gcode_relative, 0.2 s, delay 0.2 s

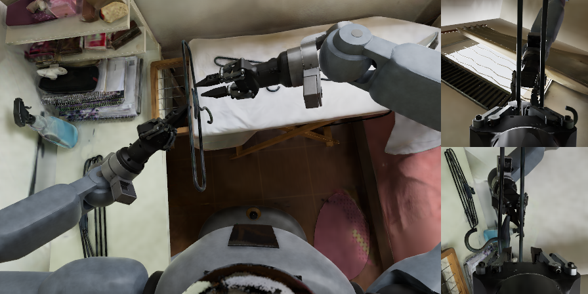R 404 109 323, -9 96 -26, 24 28 93, 31. L 360 142 324, 57 -76 31, -18 -48 -86, 8. Camera 143 0 869, 23 11 -97, 3 -99 -11

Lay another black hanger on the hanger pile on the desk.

T1 G91 G1 X0.2 Y-0.4 Z-0.2 A0.0 B0.0 C0.0 S31.4
T2 G91 G1 X-2.8 Y1.3 Z-9.4 A3.1 B-0.2 C0.0 S0.0
